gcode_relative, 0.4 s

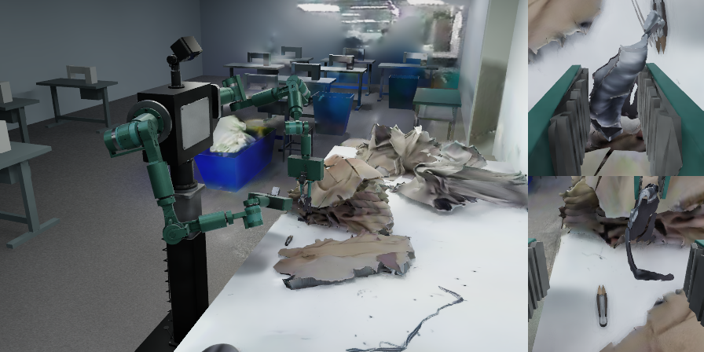R 416 -15 272, 8 94 -34, 100 -9 0, 62. L 472 157 245, 3 1 -100, -99 12 -3, 23. Camera 949 -1676 1015, -32 88 -34, 94 34 0

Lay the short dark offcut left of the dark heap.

T1 G91 G1 X0.0 Y0.0 Z0.0 A0.0 B0.0 C0.0 S61.2
T2 G91 G1 X-6.1 Y-14.7 Z18.6 A0.1 B0.4 C1.9 S0.0
